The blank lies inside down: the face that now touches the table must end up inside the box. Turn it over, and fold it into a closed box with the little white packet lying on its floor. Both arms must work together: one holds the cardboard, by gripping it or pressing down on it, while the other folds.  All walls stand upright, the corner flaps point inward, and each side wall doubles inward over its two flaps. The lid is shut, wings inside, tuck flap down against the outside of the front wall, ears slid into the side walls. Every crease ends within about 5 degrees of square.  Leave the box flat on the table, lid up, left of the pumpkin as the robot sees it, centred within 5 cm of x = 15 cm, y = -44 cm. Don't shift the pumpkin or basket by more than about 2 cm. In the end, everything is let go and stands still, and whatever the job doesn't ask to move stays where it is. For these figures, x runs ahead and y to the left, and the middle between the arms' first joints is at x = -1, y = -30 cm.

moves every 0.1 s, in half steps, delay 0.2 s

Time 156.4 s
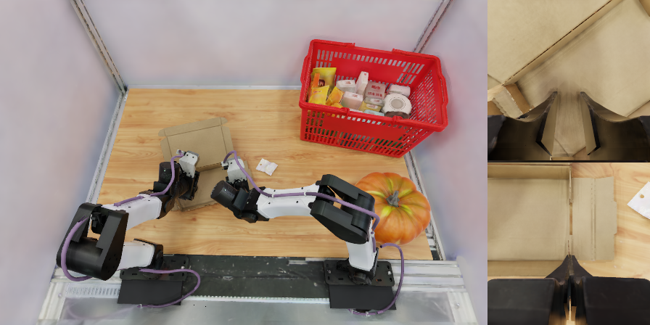C560 R489728356482563576597498525000 L452734363527569567593500463030

R512522485468498487500 L482526472485494507500
R514524485461498484500 L482526472485494507500
R515524482455498479500 L482526472485494507500
R516526480452498478500 L482526472485494507500
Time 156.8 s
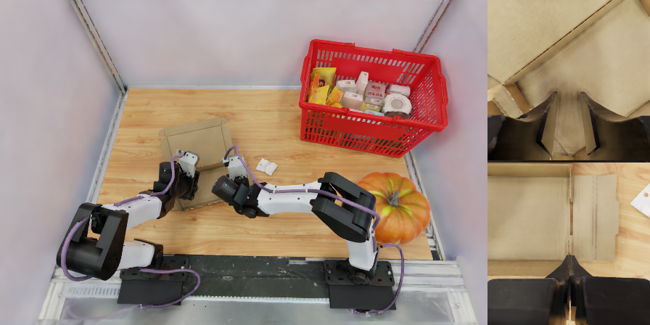C560 R489729356481569570597500525000 L452734363527569567593500463030

R516524480450498477500 L482526472485494507500
R516524480447498476500 L480526473485494507500
R516524480446500476500 L482526472485494507500
R516522480446500476500 L482526472485494507500
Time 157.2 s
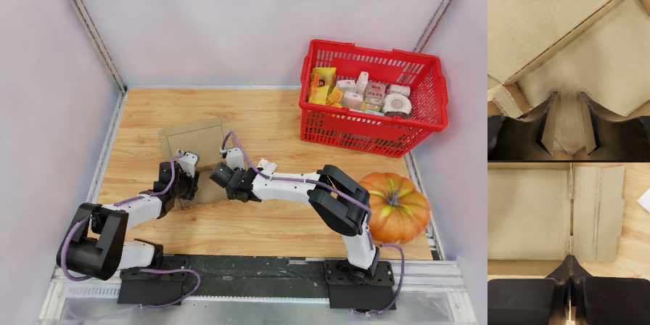C560 R489730358485582555597501526000 L452734363527569567593500463030

R514520480451500479500 L482526472485494507500
R513518481453500480500 L482526472485494507500
R509518484458498482500 L482526472485494507500
R508516487463498483500 L482526472485494507500
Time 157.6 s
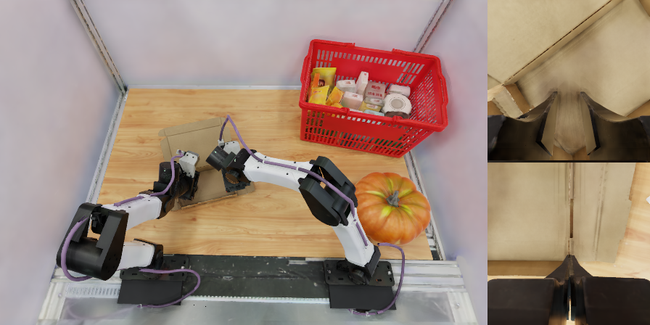C560 R488731359490593536597501524000 L452734363527569567593500463030

R508514485472498486500 L482526472485494507500
R504512488482498489500 L482526472485494507500
R501510491489496491500 L482526472485494507500
R499510496489496493500 L482526472485494507500
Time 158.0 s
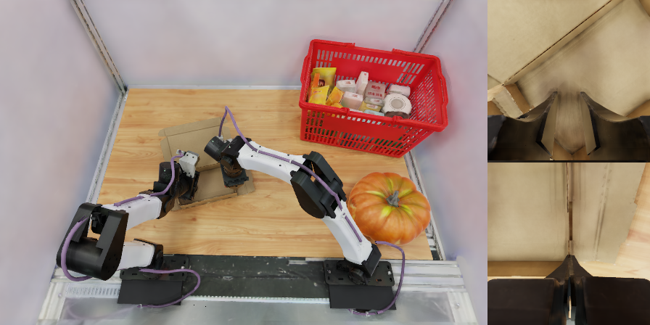C560 R488732360494597523597501523000 L452734363527569567593500463030

R496510499492498494500 L482526472485494507500
R496510499494498494500 L482526472485494507500
R497508497496498495500 L482526472485494507500
R497508497 L482526472485494507500
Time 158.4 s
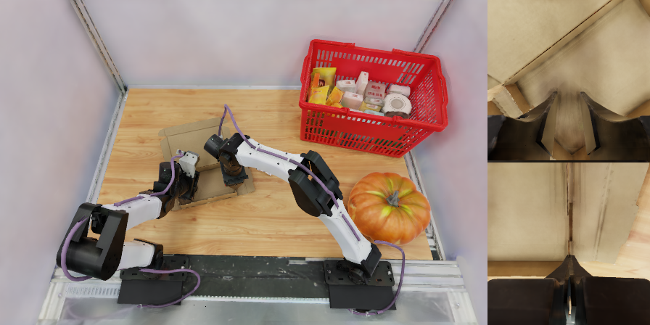C560 R488732360495598519597501523000 L452734363527569567593500463031

R497508497 L482526472485494507500
R497508497 L482526472485494507500
R497508497 L482526472485494507500
R497508497 L482526472485494507500
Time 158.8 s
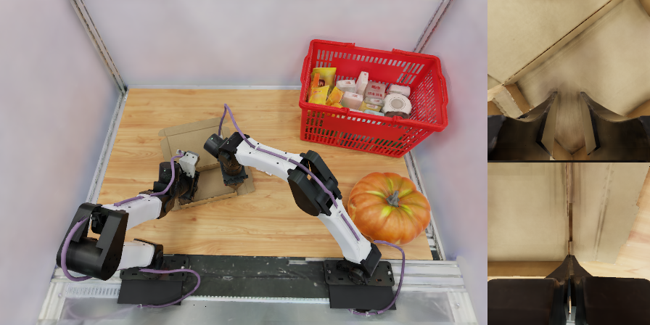C560 R488732360495598518597500523000 L452734363527569567593500463031

R497508499 L482526472485494507500
R500506500 L482526472485494507500
R500506500 L482526472485494507500
R500506500 L482526472485494507500
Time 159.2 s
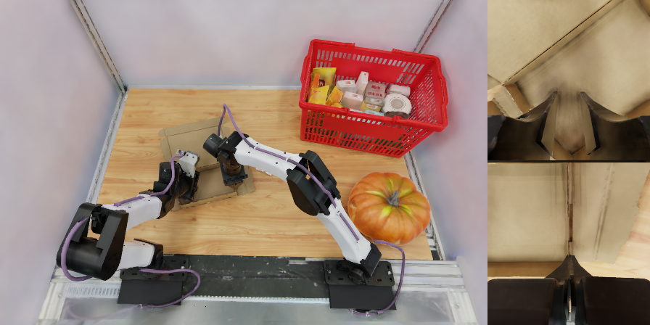C560 R488732360496598518597500524000 L452734363527569567593500463031

R501506502 L482526472485494507500
R500506500 L482526472485494507500
R500506500 L480526473485494507500
R500504500 L482526472485494507500
R500504500 L482526472485494507500
L482526472485494507500
L482526472485494507500
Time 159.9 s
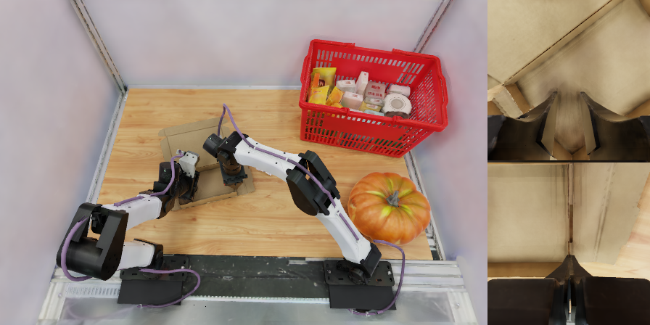C560 R488733361496598518597500524000 L452734363527569567593500463031

L482526472485494507500
L482526472485494507500
R496500508511500502500 L482526472485494507500
R489496516522502508500 L482526472485494505500
R496496506523500507500 L482526472485494507500
R503494495523500505500 L482526472485494507500
R503494497516500503500 L482526472485494507500
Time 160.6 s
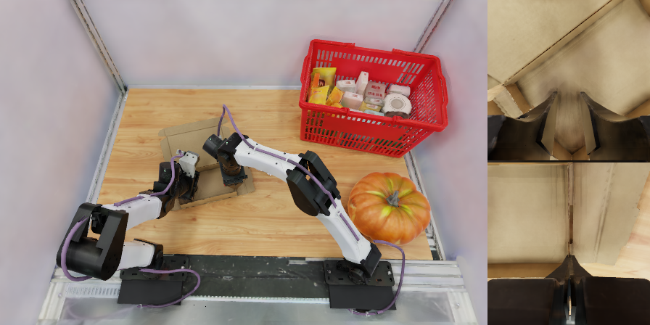C560 R488733361495597522597499524000 L452734363527569567593500463031

R503494497509502503500 L482526472485494507500
R503494497504502501517 L482526472485494507500
R503494495503502501517 L482526472485494507500
R503494495503502501515 L482526472485494507500
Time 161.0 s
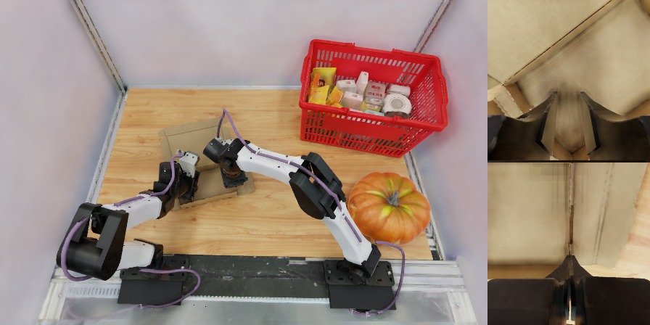C560 R488733361494596528597499525002 L452734363527569567593500463031

R506488492 L482526472485494507500
R509488490 L482526472485494505500
R506482492 L482526472485494505500
R504480494 L482526472485494507500
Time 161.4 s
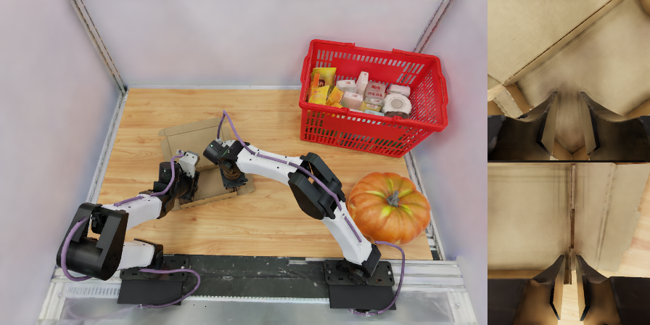C560 R488735361494596529597499524017 L452734363527569567593500463031

R510480492497500499500 L482526472485494507500
R519482487496500495500 L482526472485494507500
R504462494498500501500 L482526472485494507500
R491444503500498506500 L482526472485494507500
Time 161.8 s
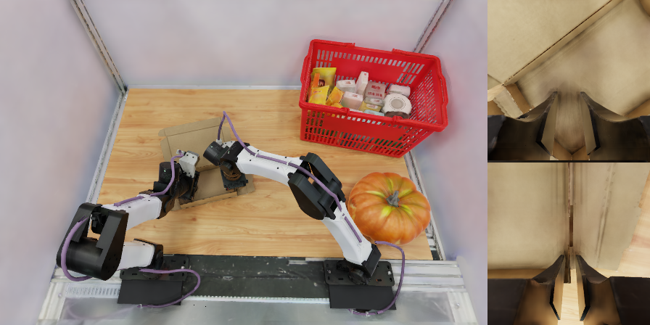C560 R488734360495596528597498524017 L452734363527569567593500463031

R470432518506498519500 L482526472485494507500
R451418531512496534500 L482526472485494505500
R463420536513494546507 L482526472485494507500
R482426540514494554507 L482526472485494507500
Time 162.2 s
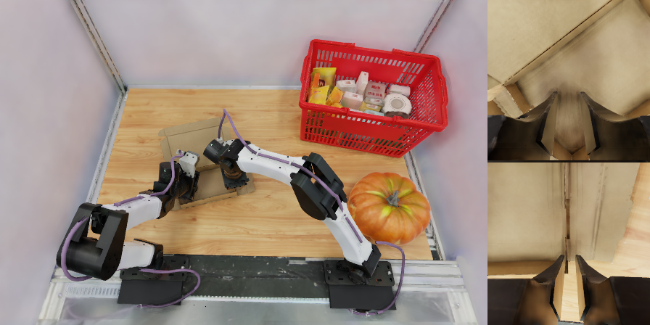C560 R488730360494596529597499524017 L452734363527569567593500463031

R509442539511496558508 L482526472485494507500
R525452550511498558500 L482526472485494505500
R521464556512498561506 L482526472485494507500
R513468552515496563500 L482526472485494507500
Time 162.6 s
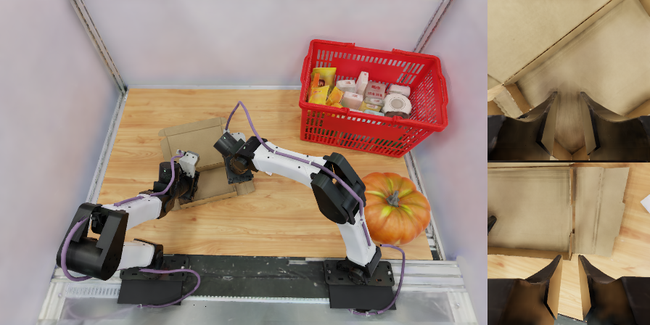C560 R491722362475591533596518522026 L452734363527569567593500463031

R505478547514494561506 L482526472485494507500
R502482544515494558500 L482526472485494505500
R499488540513494552505 L482526472485494507500
R498490537513494546500 L482526472485494507500
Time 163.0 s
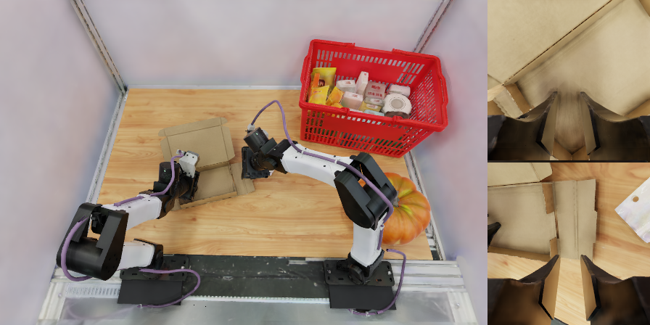C560 R499723367457583536590538518032 L452734363527569567593500463031

R492486532513494538500 L482526472485494507500
R488482527511494532500 L482526472485494507500
R486480522510496524500 L482526472485494507500
R489482518509496520500 L482526472485494505500
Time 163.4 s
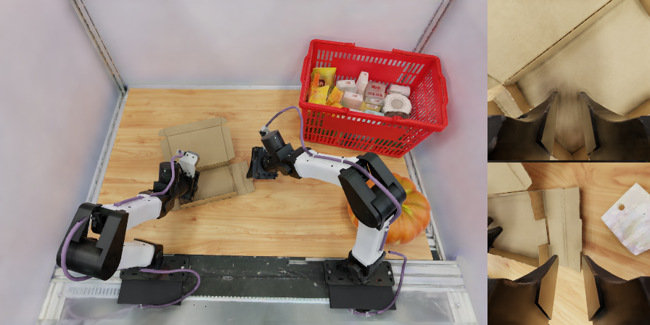C560 R503727369448577538585549518034 L452734363527569567593500463031

R495486516506498517500 L482526472485494505500
R499488515505498515500 L482526472485494507500
R501490515504498513500 L482526472485494507500
R499488515504498513500 L482526472485494507500
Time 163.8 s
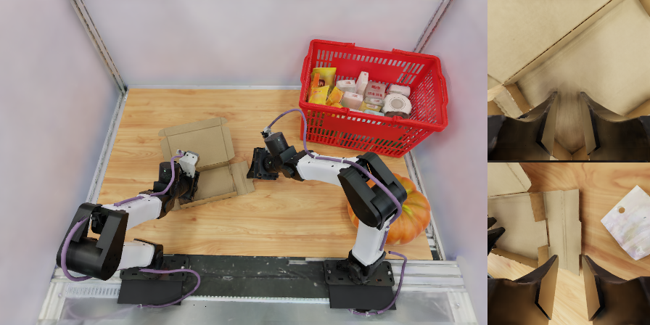C560 R503728369446574539584552518034 L452734363527569567593500463031

R496486512504496513500 L482526472485494507500
R492482513504496513500 L482526472485494507500
R492482513506496511500 L482526472485494507500
R490480514506496511500 L482526472485494505500
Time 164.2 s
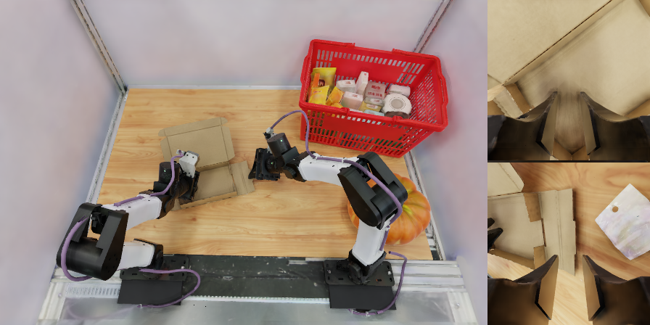C560 R504729369445574539583553517034 L452734363527569567593500463031

R492482513506496511500 L482526472485494507500
R492482513505496509500 L482526472485494507500
R495486510504498507500 L482526472485494507500
R495492504 L482526472485494507500
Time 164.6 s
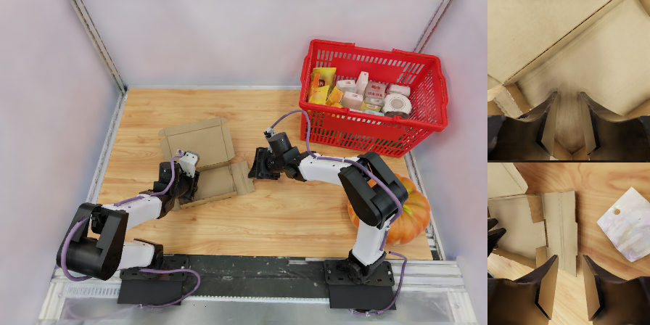C560 R504728370443572539581555518034 L452734363527569567593500463031

R496494501 L482526472485494505500
L482526472485494507500
L482526472485494507500
L482526472485494507500
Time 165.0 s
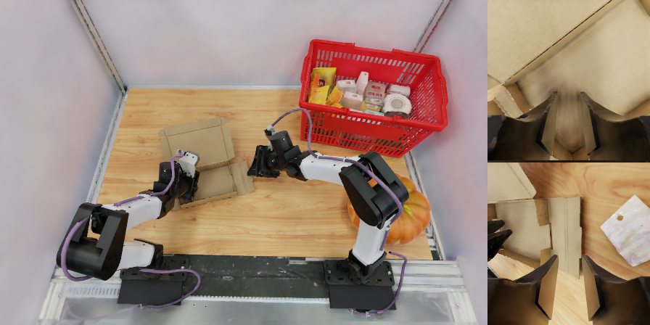C560 R503726371441570540580557519034 L452734363527569567593500463031

L482526472485494507500
L482526472485494507500
R499498492505484496500 L482526472485494507500
R497494484511470494500 L482526472485494505500
R495486479517458494500 L482526472485494507500
R492480477521450493500 L482526472485494507500
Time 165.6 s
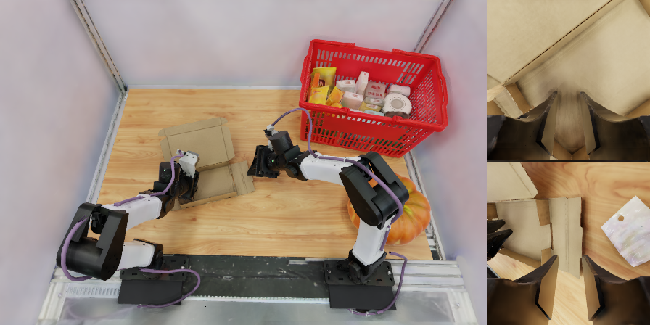C560 R503726371440570539579556523034 L452734363527569567593500463031

R488474477525444494500 L482526472485494507500
R485472475527440493500 L482526472485494507500
R479466475532434494500 L482526472485494507500
R475462477534430495500 L482526472485494507500
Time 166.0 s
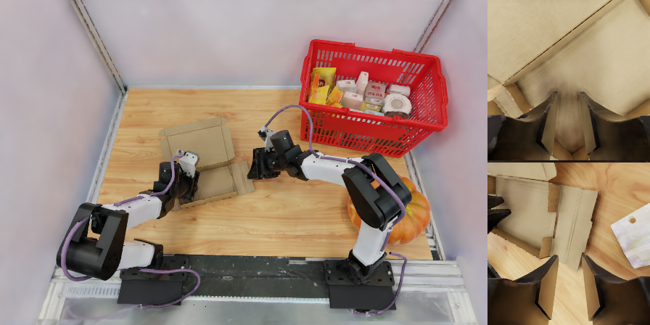C560 R503724367434568531573550546034 L452734363527569567593500463031

R471466476537426496500 L482526472485494507500
R467474471537424496500 L482526472485494507500
R464484462534424495500 L482526472485494507500
R462494456532424494500 L482526472485494507500
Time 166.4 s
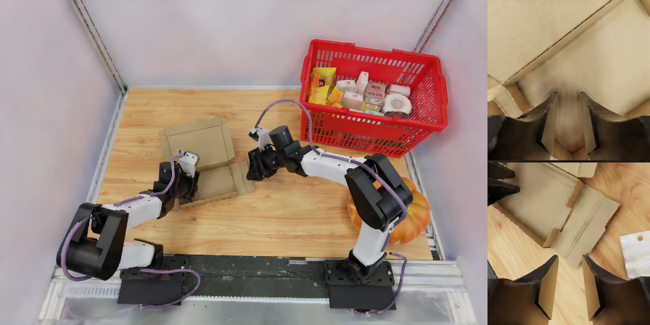C560 R500720366427565521556538573034 L452734363527569567593500463031

R459502453531424492495 L482526472485494507500
R457510455529426492495 L482526472485494507500
R457520455527430491495 L482526472485494507500
R457528453522432490500 L482526472485494507500
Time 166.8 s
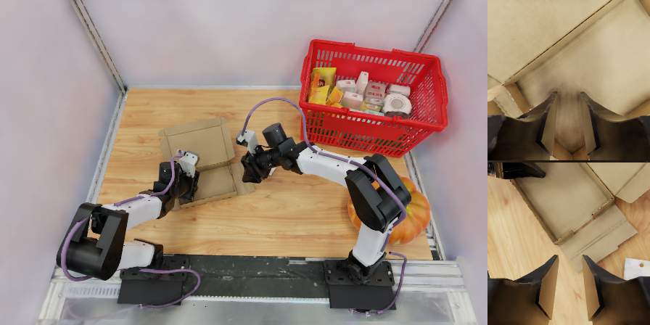C560 R495716362424564509529522593030 L452734363527569567593500463031

R459528455520436489500 L482526472485494507500
R458526457518440492500 L482526472485494507500
R461524458516446492500 L482526472485494507500
R463526460513452494500 L482526472485494507500
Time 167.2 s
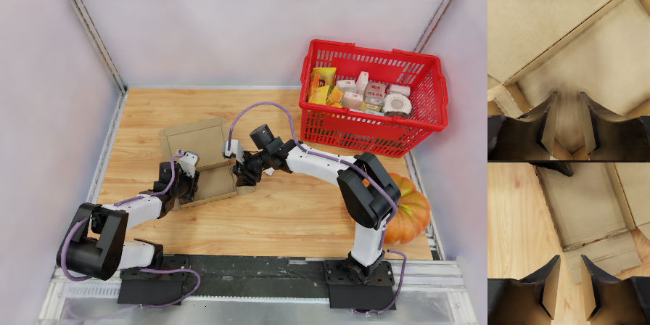C560 R489717357425566496501507600029 L452734363527569567593500463031

R463524466509460495500 L482526472485494507500
R461522473508468497500 L482526472485494507500
R466530480504478499500 L482526472485494507500
R471540484499486498500 L482526472485494507500
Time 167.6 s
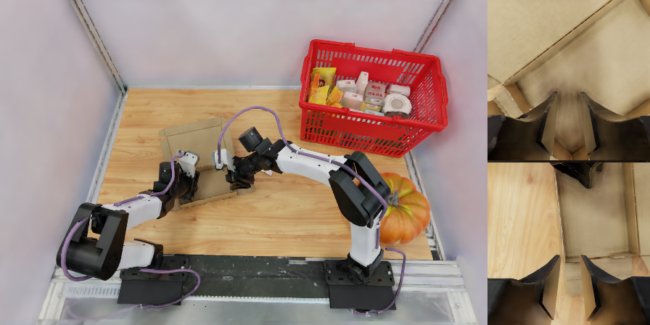C560 R483718354427568489483497598029 L452734363527569567593500463031

R476556485495490497500 L482526472485494507500
R478568486495492497500 L482526472485494507500
R481570481492494496500 L482526472485494507500
R487572475492494494500 L482526472485494507500
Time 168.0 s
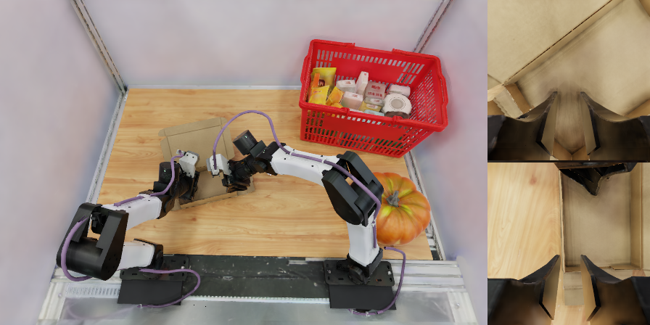C560 R481722354428568487479496598029 L452734363527569567593500463031

R494560475491494492487 L482526472485494507500
R498548475491496492487 L482526472485494507500
R499538479492496494482 L482526472485494507500
R500534481492498494491 L482526472485494507500
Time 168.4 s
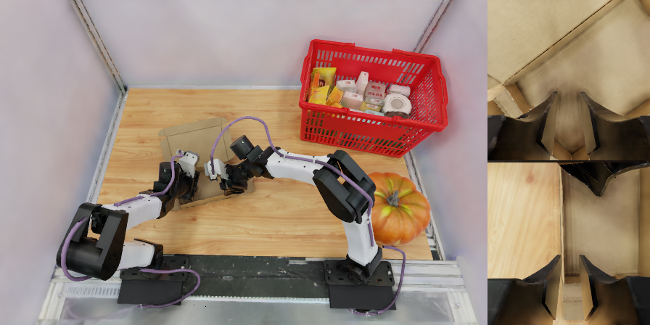C560 R479727353428568486477496597017 L452734363527569567593500463031

R502534480492498494486 L482526472485494507500
R504534480491498492494 L482526472485494507500
R504532480491498492500 L482526472485494505500
R503524484492498494500 L482526472485494507500
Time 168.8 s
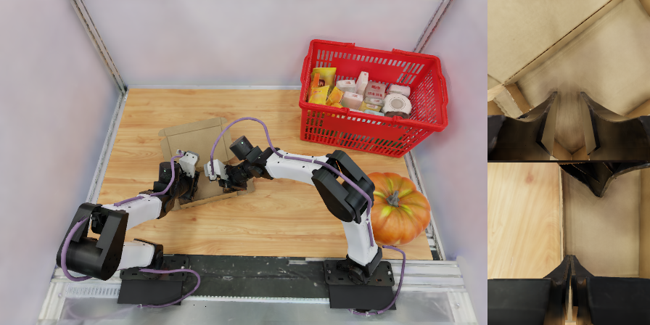C560 R479728352428568486477496597000 L452734363527569567593500463031

R505512490494498496500 L482526472485494507500
R504504492 L482526472485494507500
R504500492 L482526472485494505500
R503500495 L480526473485494507500
